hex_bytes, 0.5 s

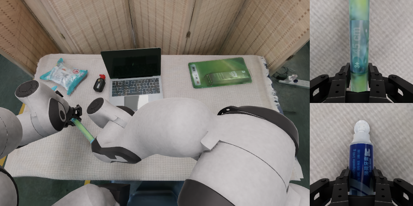R -111 811 147, 27 94 -20, -59 0 -81, 28. L -388 766 241, 1 100 0, 70 0 71, 24. Camera 855, -1 92 40, 100 1 0

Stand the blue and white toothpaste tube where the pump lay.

8ED8757578533F5595FFF6CC86880A800800800FFF
